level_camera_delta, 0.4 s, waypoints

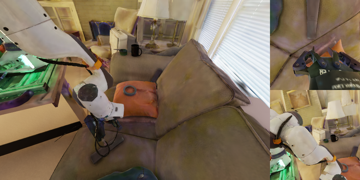R -110 567 305, 14 97 17, -68 -3 73, 63. Camera 685, 1 68 74, 100 -1 0

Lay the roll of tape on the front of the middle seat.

R529479544492501505494
